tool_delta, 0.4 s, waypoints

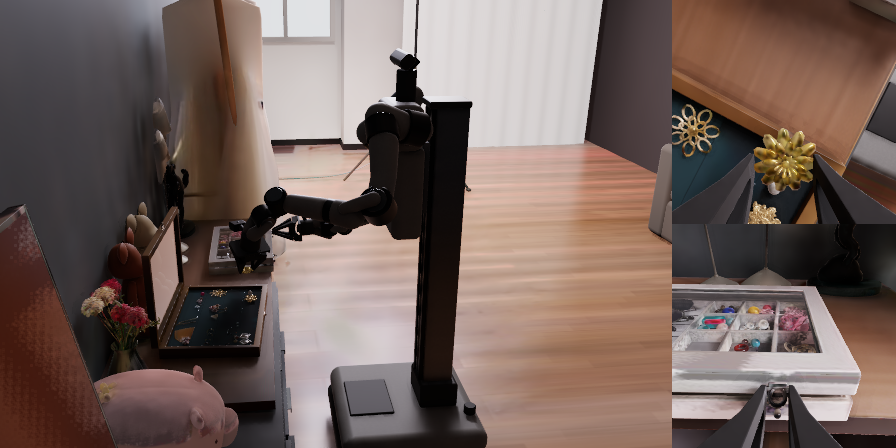R -214 818 2168, -99 9 -12, -12 0 99, 14. L -258 769 1733, -19 92 33, 86 0 51, 37. Base. Camera 853, 0 34 94, 100 0 0

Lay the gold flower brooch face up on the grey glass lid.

R493500500500501500492 L504504500498500506496
